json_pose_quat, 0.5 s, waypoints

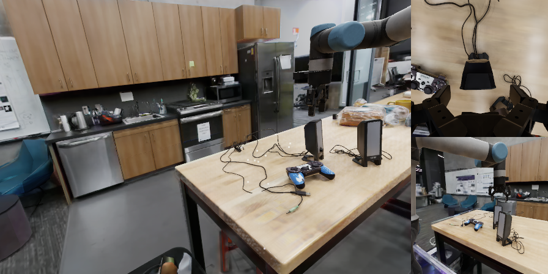R 561 -81 201, 1 0 -100, 34 -94 0, 85. Camera -13 577 383, 91 -30 -30, -35 -93 -10
{"arm": {"position": [0.561, -0.081, 0.201], "rotation": [0.000, 0.985, 0.172, 0.004], "gripper": 0.085}}

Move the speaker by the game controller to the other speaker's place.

{"arm": {"position": [0.565, -0.075, 0.198], "rotation": [-0.001, 0.983, 0.186, -0.001]}}
